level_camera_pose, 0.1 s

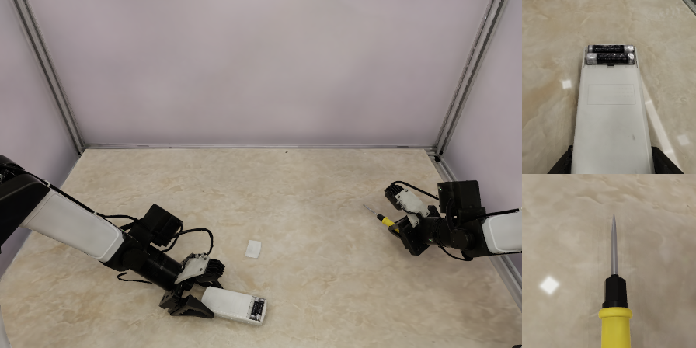R 314 620 540, -34 66 67, 80 -17 57, 16. L -99 656 378, 77 61 -18, -22 -2 -98, 54. Camera 670, 0 65 76, 100 0 0
R578655385466566567580483557016 L475664345577561482478498402054

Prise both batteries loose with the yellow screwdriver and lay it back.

R582657392461564567585497552000 L475664345577561482478498402014
